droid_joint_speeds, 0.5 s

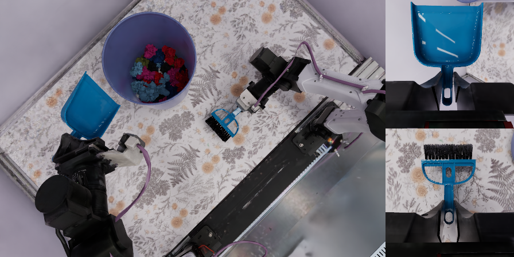R joints 8 86 41 -31 -53 -72, 237 -153 51, 3 81 -58, 100 -4 0, 18. L joints -12 98 123 -60 12 87, 447 217 395, 75 -36 -55, -57 6 -82, 21. Camera 271 37 970, 3 -3 -100, -70 -72 0

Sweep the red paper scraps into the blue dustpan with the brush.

[0.00, 0.01, 0.00, 0.01, 0.00, 0.00, 1.00, 0.35, -0.10, -0.36, 0.01, 0.32, -0.02, 1.00]
